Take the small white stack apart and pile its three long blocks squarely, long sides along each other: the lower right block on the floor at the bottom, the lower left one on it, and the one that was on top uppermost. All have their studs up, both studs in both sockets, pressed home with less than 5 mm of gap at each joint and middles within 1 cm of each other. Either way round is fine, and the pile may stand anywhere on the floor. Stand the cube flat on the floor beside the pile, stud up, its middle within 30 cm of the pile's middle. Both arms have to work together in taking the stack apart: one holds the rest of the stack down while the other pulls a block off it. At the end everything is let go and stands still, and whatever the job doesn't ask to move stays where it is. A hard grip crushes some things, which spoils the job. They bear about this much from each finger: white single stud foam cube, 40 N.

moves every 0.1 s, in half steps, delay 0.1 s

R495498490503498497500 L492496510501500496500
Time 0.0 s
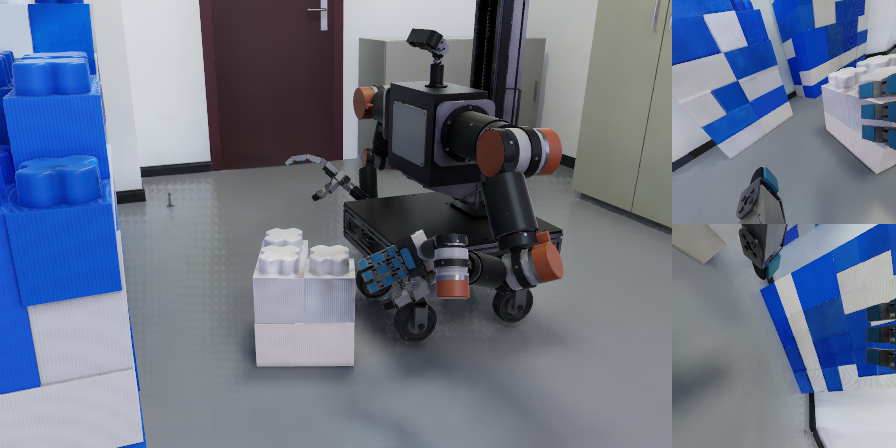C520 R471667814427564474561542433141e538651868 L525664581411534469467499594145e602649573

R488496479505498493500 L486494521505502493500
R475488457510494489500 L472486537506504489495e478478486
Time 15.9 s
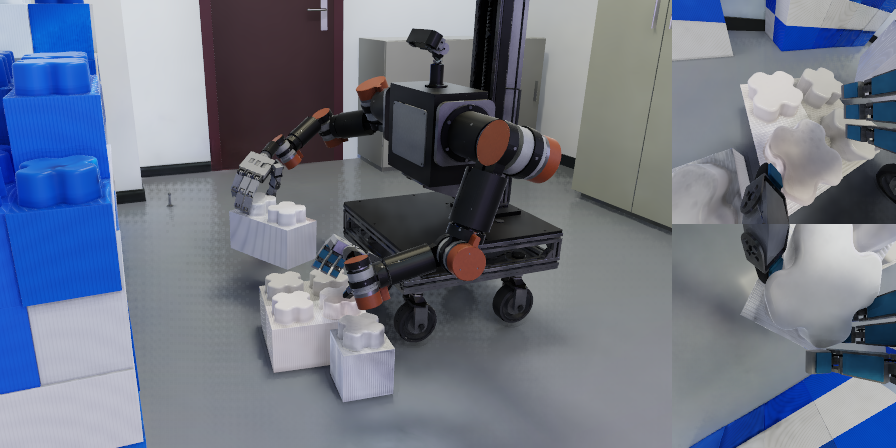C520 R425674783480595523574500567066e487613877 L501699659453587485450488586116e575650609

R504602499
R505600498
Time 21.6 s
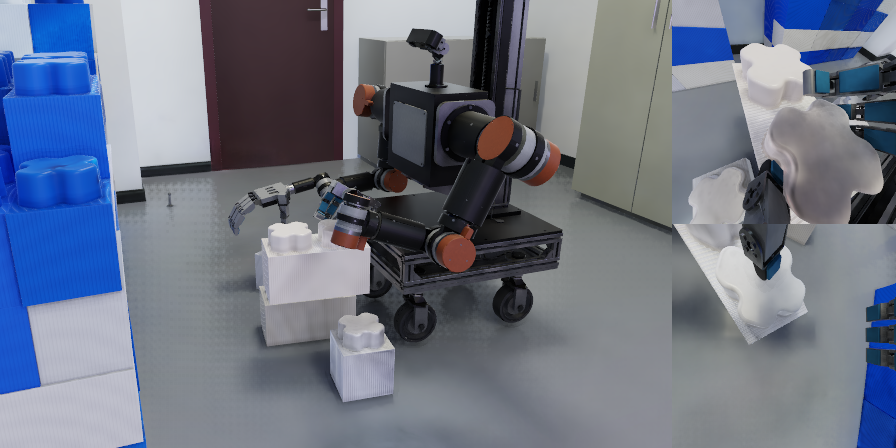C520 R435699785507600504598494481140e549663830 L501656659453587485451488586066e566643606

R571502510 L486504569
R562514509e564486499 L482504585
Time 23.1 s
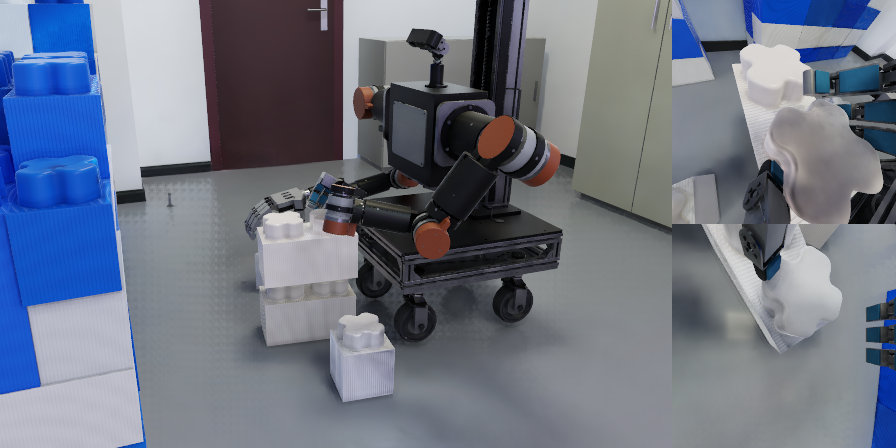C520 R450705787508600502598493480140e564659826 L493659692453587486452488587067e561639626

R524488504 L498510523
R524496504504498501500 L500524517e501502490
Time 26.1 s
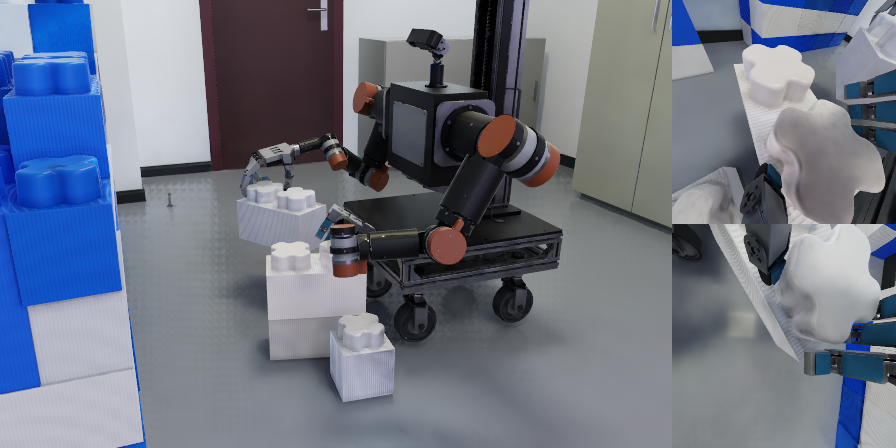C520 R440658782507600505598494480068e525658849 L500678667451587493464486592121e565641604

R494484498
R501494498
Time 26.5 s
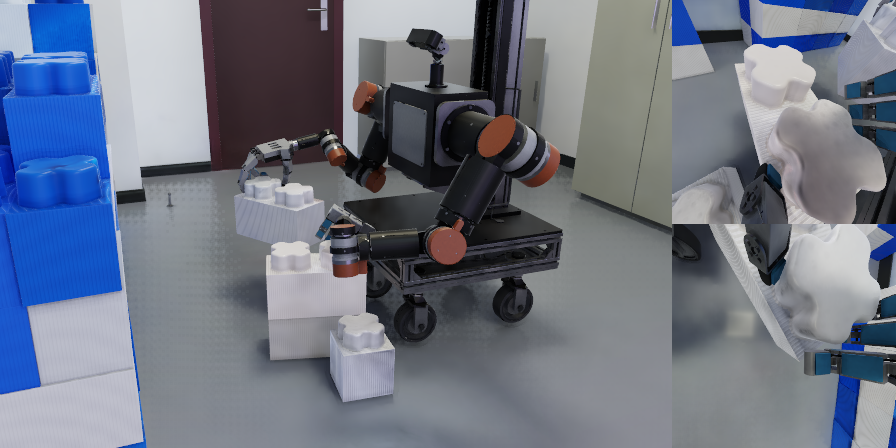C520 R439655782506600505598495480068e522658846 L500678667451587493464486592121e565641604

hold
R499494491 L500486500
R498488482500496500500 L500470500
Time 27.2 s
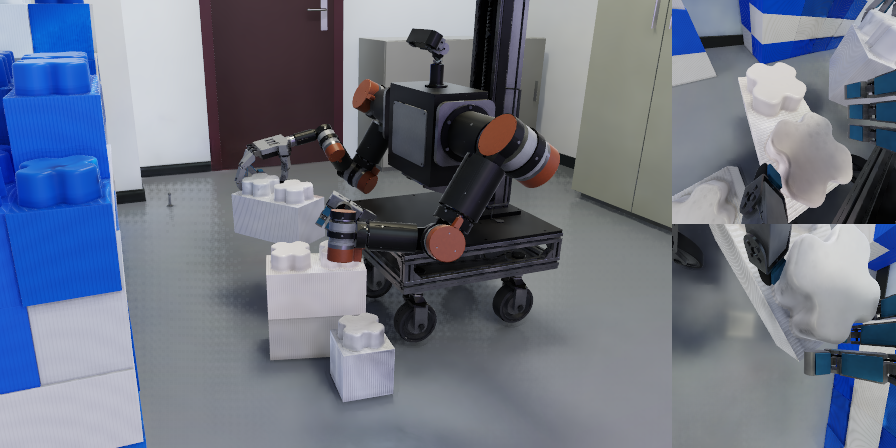C520 R437649772507600505599494485068e511656839 L500665667451587493463487592122e563639602

R485436412497486501500e412454454 L505464444
R483436416499486502500 L510486412
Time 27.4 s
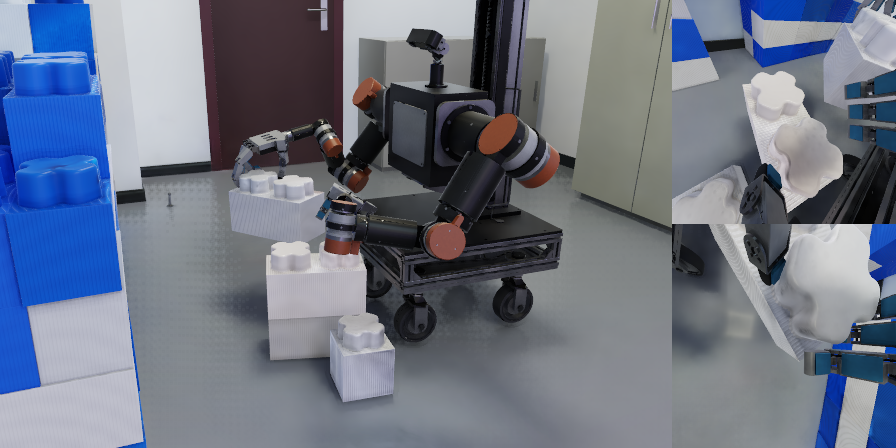C520 R436642762507600505599494491068e502651833 L501660663451587493464486592122e563638600

R486438414499486502500 L511496398
R488438413499486502500 L513498392
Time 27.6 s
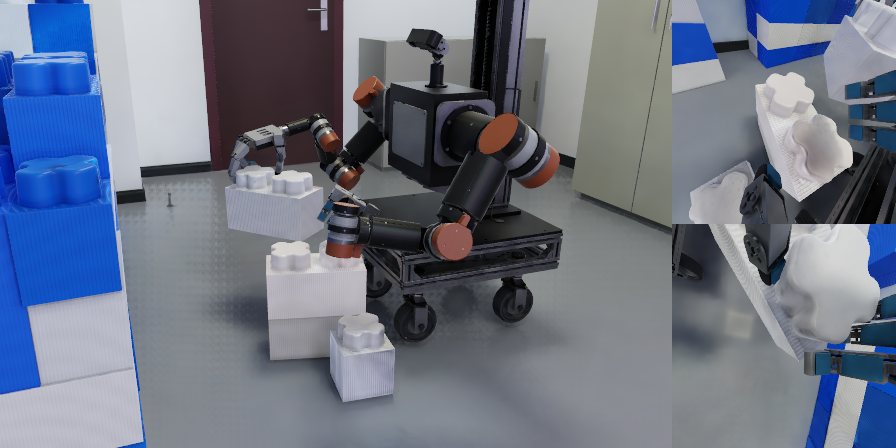C520 R434636753506600505600494496068e495646827 L502659653451587494464486592122e564637594

R497446414499486502500 L514500390
R503454414499486502500 L515502386
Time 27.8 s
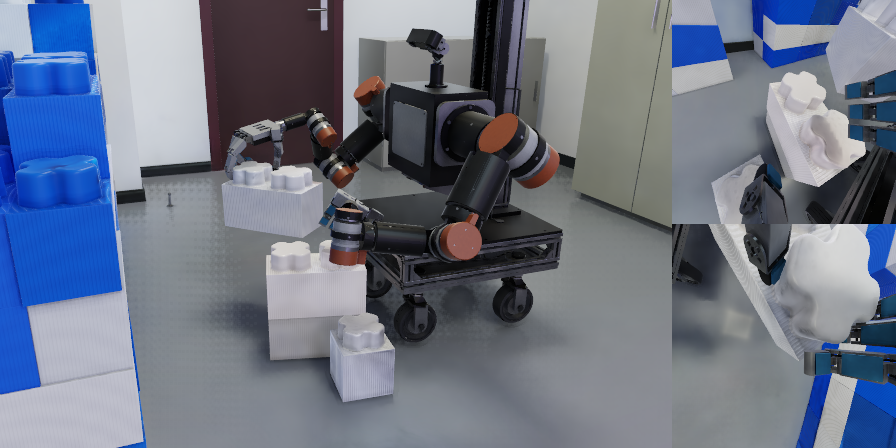C520 R433631746506600506600494500068e491642821 L503659644451587494464486592122e566636589

R516464414500484500500e469454461 L514500388
R524472415500480500500e473458467 L514500388e506474460
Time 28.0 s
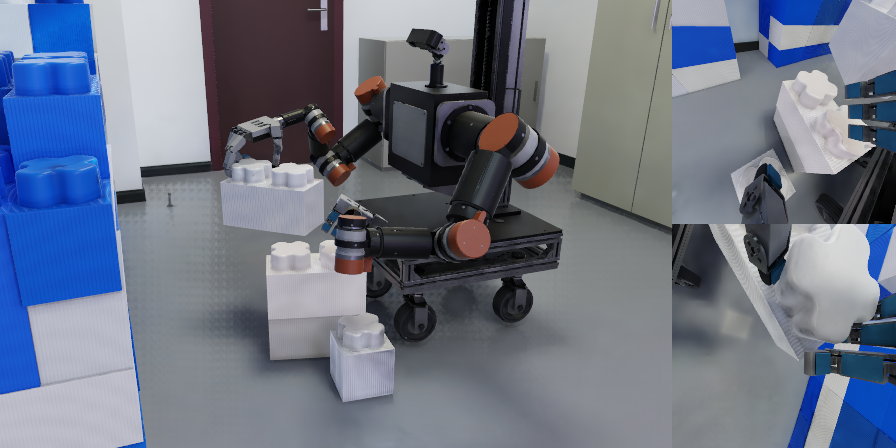C520 R434626737505600506600495505068e487638815 L505659632450587494464486592122e567634583

R531484418499480502500 L512500400e502472465
R542492417500480500500 L509498416
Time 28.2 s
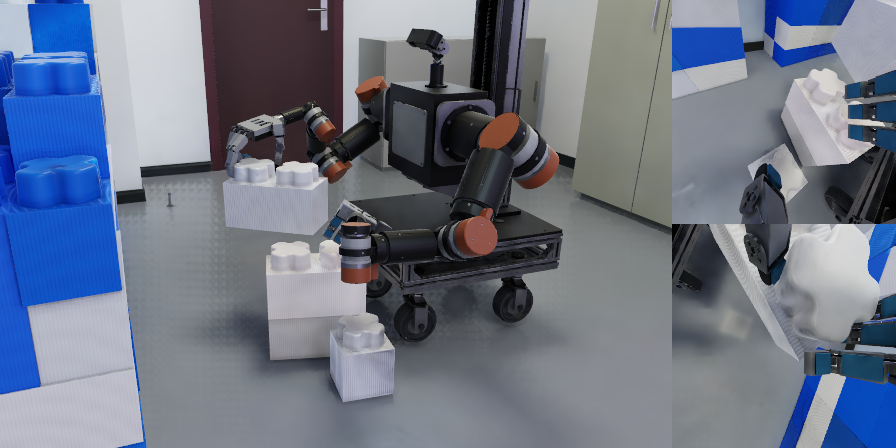C520 R437623725504600506599495515068e484632811 L507659617450587494464486592122e568630578

R548498417500478500500 L506498443
R550500418499480502500 L503500467
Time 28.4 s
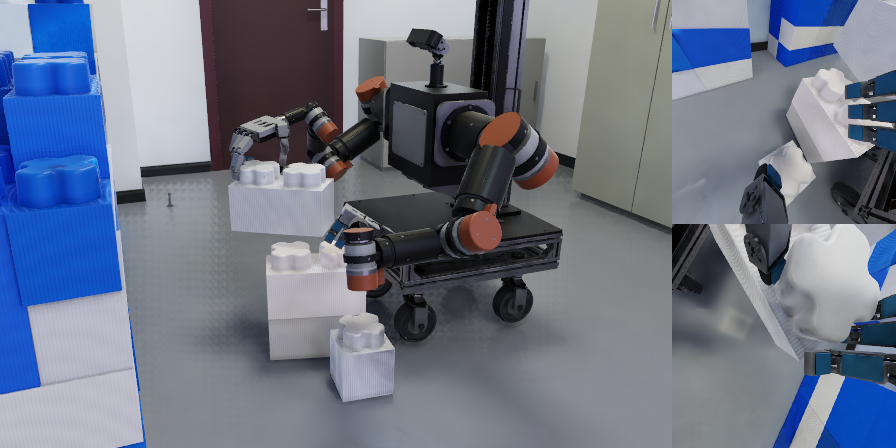C520 R442623716504600506597495523068e485631806 L508659609451587493464486592122e568627575

R551502416500480500500e496474471 L503500484
R553502417500478500500e492470474 L501500496
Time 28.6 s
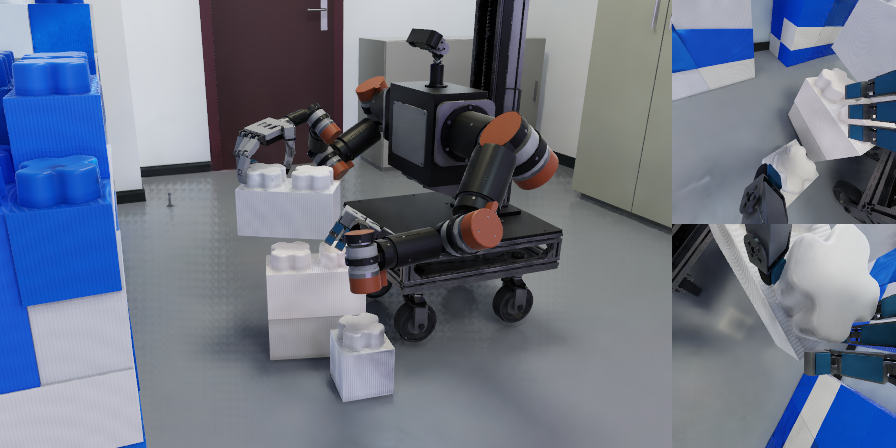C520 R448623707503600506595495530068e485629803 L508659607451587493464486592122e568626573

R550502420501480503500
R550502418500480500500
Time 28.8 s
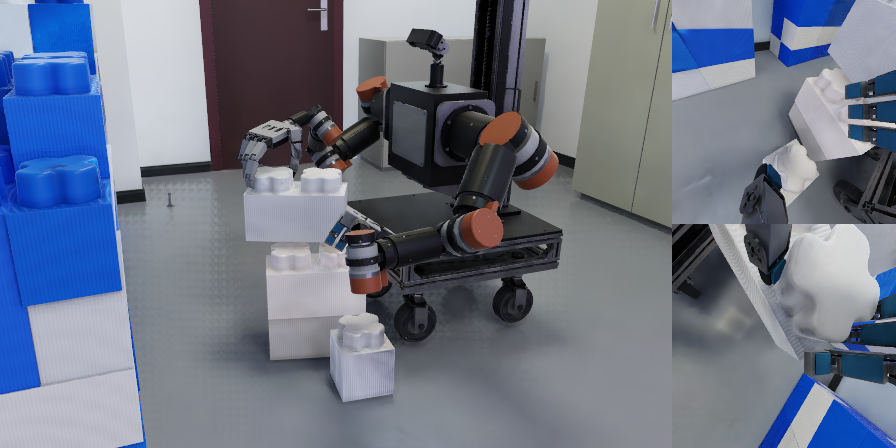C520 R453623698503600506593495538068e485626799 L508659606451587493464486592122e568626573

R548500424498480499500 Le503490491
R543500433500482500500e500470470 Le504490489
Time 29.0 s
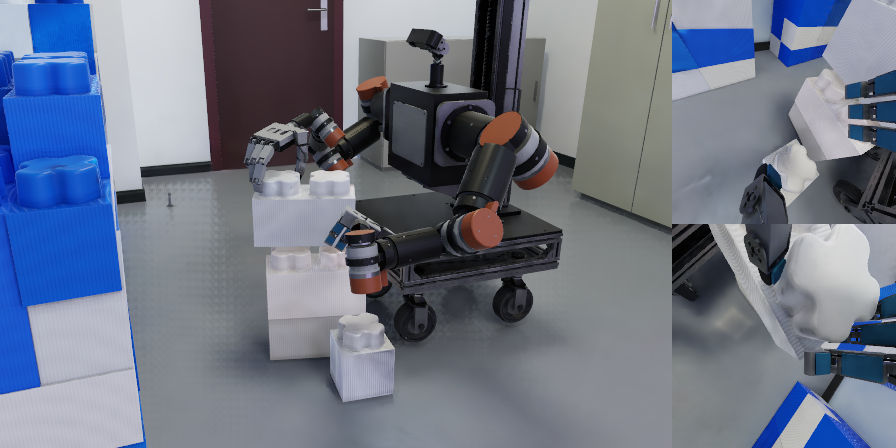C520 R459624689502600506589495545068e486623795 L508659606451587493464486592122e569626573

R532500452500488500500e496472482
R516500474499494502500
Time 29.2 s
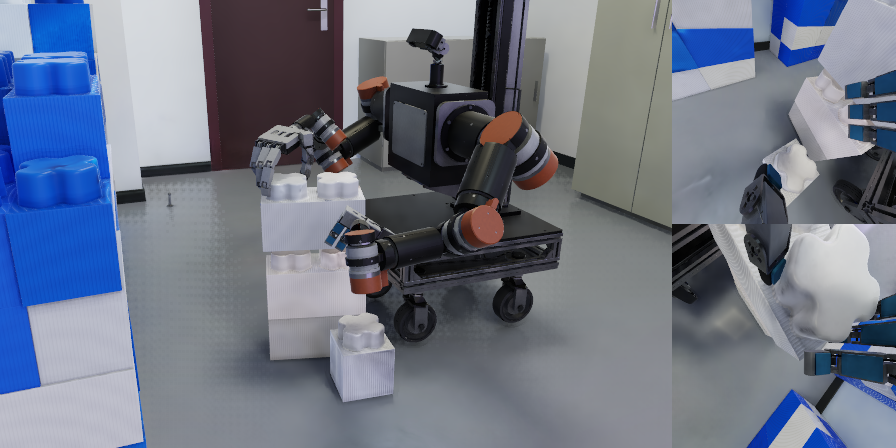C520 R463624683503600506587495550068e486621792 L508659606451587493464487592122e569625572

R507500487
R501500496
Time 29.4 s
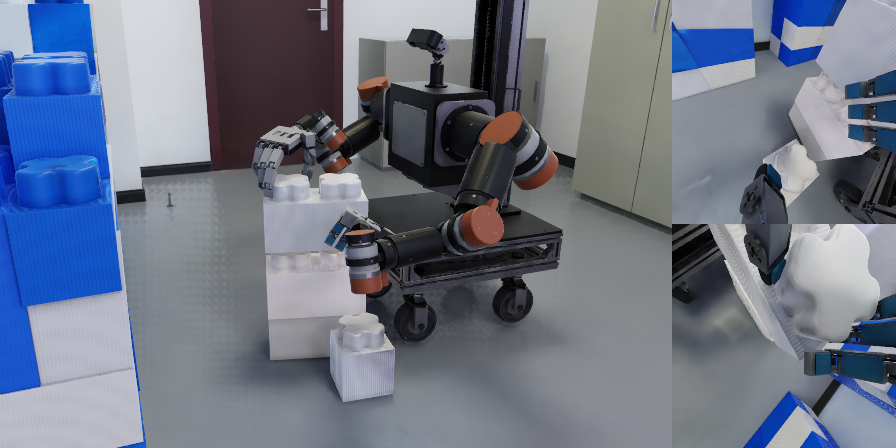C520 R464624680502600506586495552068e486620791 L508659606451587493464487592122e569625572

hold
hold
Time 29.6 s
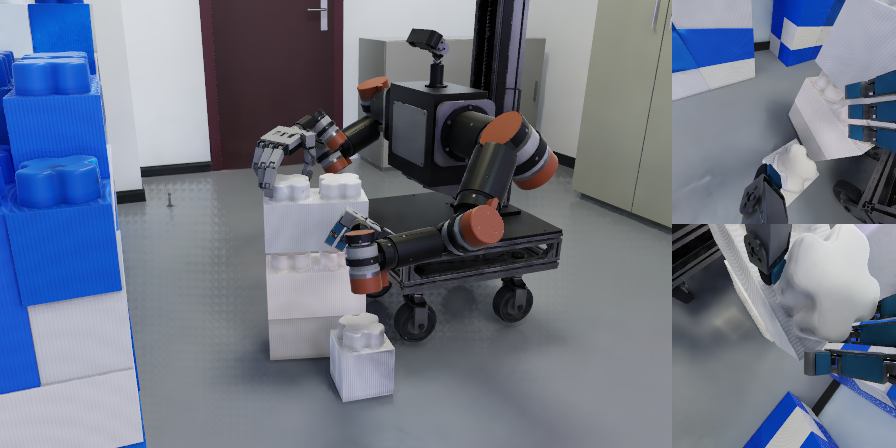C520 R464624680502600506585496552068e486620791 L508659606451587493464486592122e569625572

hold
hold
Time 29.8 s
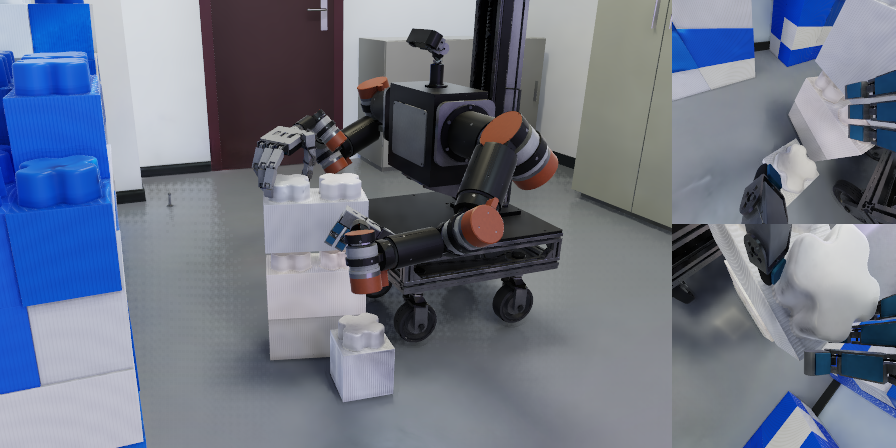C520 R464624680502600506585496552068e486620791 L508659606451587493464486592122e569625572

R499512502
R499526504499500497500
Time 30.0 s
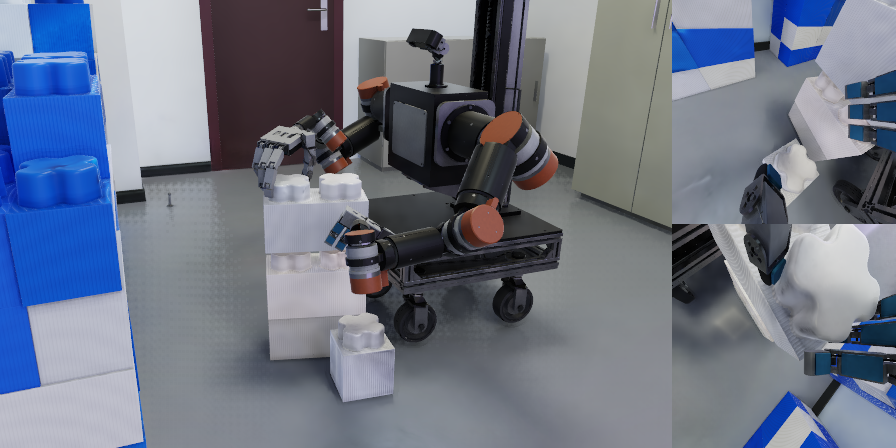C520 R464624680501600506585496552068e486620791 L508659606451587493464486592122e569625572

R499526502
R500522500
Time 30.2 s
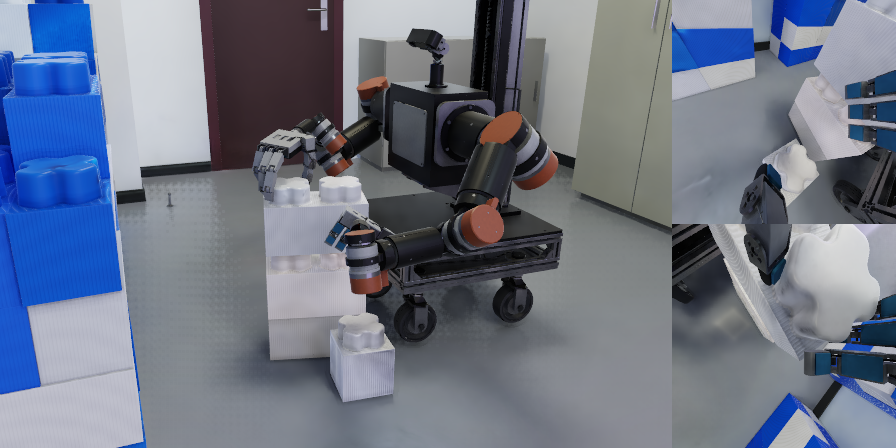C520 R464626680502600506585495552068e487622792 L508659606451587493464486592122e569625572

R500522500e497504509
R499524502e494502511
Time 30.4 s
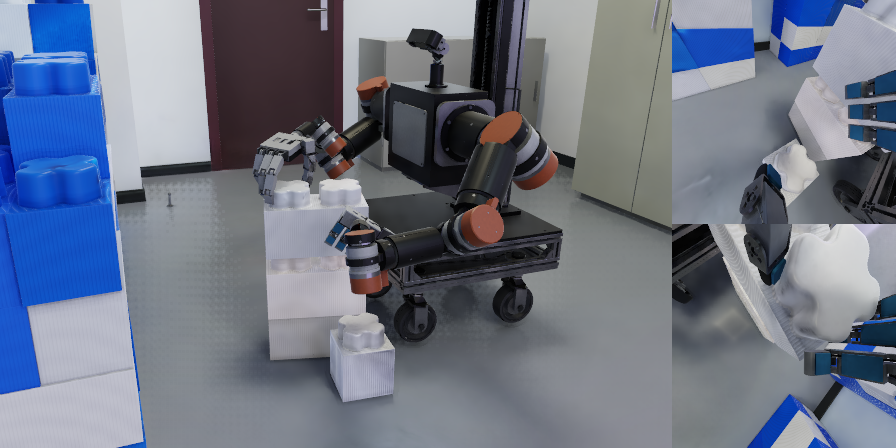C520 R465629680503600505585495552068e487623792 L508659606451587493464486592122e569625572

R497532503
R500538500
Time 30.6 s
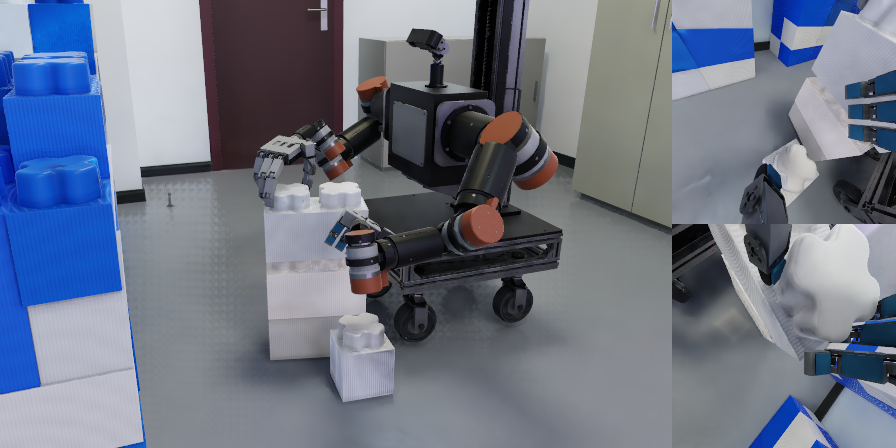C520 R464632680503600505585495552068e487624794 L508659606451587493464486592122e569625572

R500538500
R500534500
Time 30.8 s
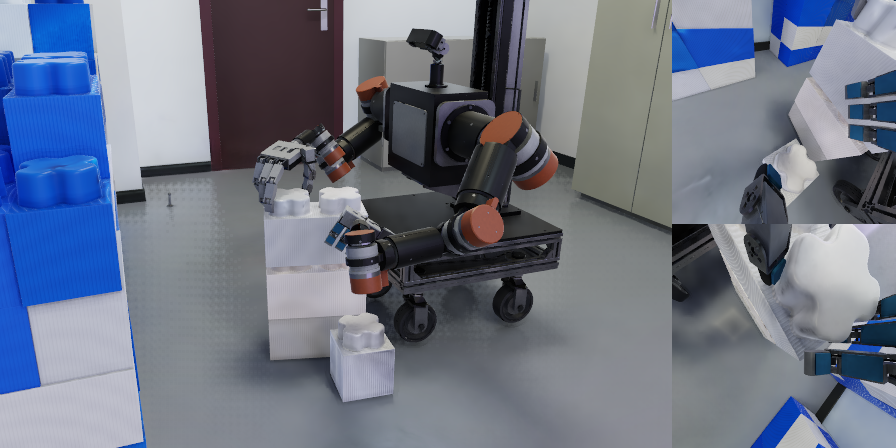C520 R464636680502600505585495552068e489626794 L508659606451587493464486592122e569625572

R500524500e497504508
R500516500e493496508
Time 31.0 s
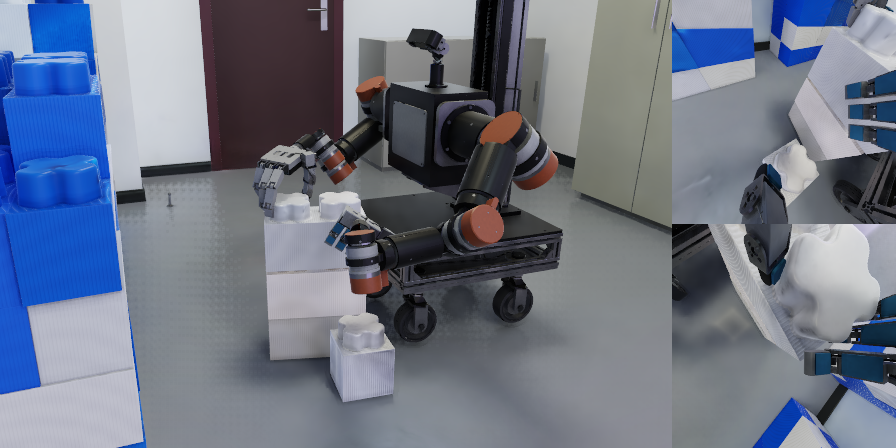C520 R464639680503600505585495552068e489628795 L508659606451587493464486592122e569625572

R497512501
R499512502
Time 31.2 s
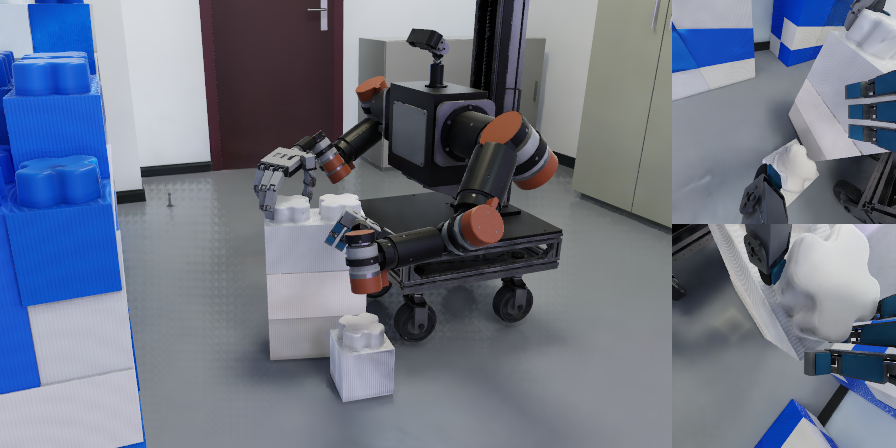C520 R464641680503600505585495552068e489628796 L508659606451587493464486592122e569625572

R499506502500500500540
R500500500502500501540
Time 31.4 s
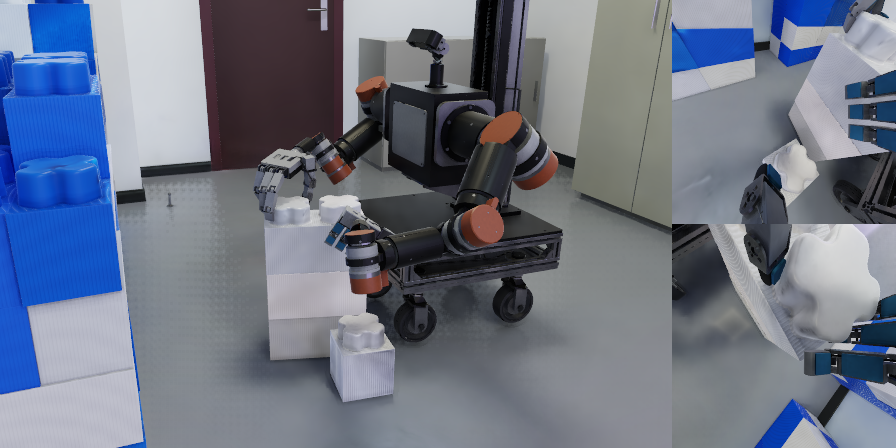C520 R464642680503600505585495552079e489628796 L508659606451587493464486592122e569625572

R500498500500500500540
R500498500500500500540
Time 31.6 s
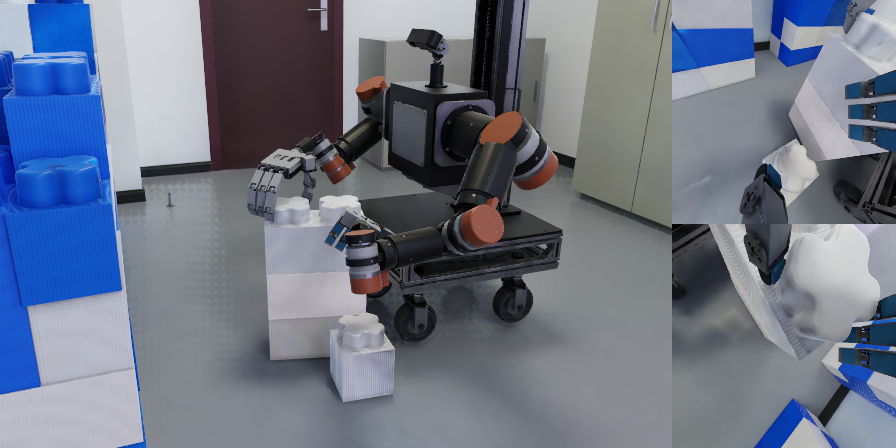C520 R464642680502600506585495552109e489628796 L508659606451587493464486592123e569625572

R500500500500500500525e490492503
R500500500500500500507e492492504
